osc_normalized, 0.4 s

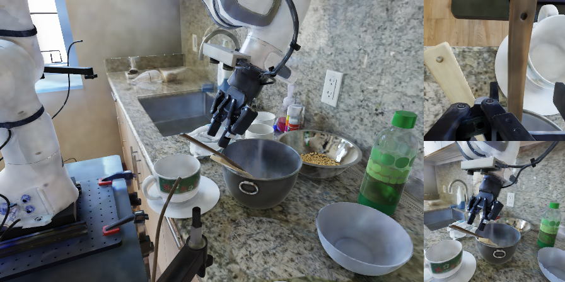R 388 -176 363, -49 1 -87, -1 100 1, 55. Camera 160 -680 631, 35 82 -45, 92 -39 0

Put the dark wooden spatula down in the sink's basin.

[-0.057, 0.000, -0.101, 0.003, 0.000, 0.004, -0.23]
